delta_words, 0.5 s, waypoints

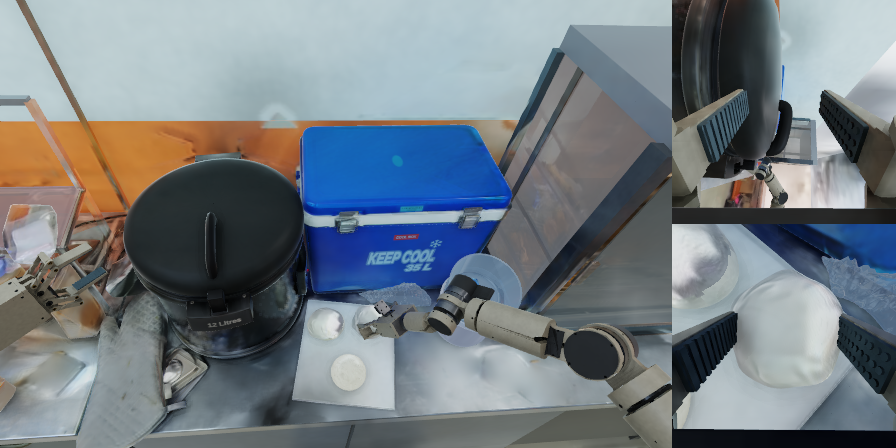R 135 951 497, -34 83 45, 78 -1 63, 69. L -416 579 407, 60 5 80, -1 -100 7, 58. Camera 988, 3 75 66, 100 -4 0

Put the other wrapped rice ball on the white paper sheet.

R left 3 down 4 near 1 tipnear 1 cw 1 close 5 L right 0 tipaway 0 close 2
